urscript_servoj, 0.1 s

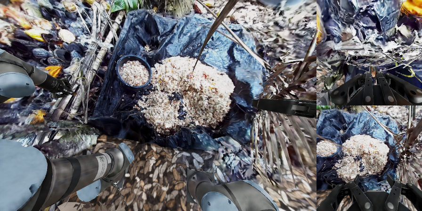R joints -72 -52 -111 -77 82 17, 370 -340 534, 50 1 -87, -2 -100 -3, 88. L joints -40 -92 -104 -67 89 -36, 438 593 330, 8 8 -99, 99 -8 7, 13. Camera 228 -40 803, 36 11 -93, 13 -99 -7
servoj([-1.2640, -0.9153, -1.9417, -1.3507, 1.4355, 0.2915]) # right
rq_move(0) # right
servoj([-0.6932, -1.6087, -1.8182, -1.1768, 1.5586, -0.6264]) # left
rq_move(218) # left

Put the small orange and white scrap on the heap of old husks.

servoj([-0.5693, -1.5830, -1.6915, -1.3517, 1.5161, -0.5059]) # left
rq_move(255) # left
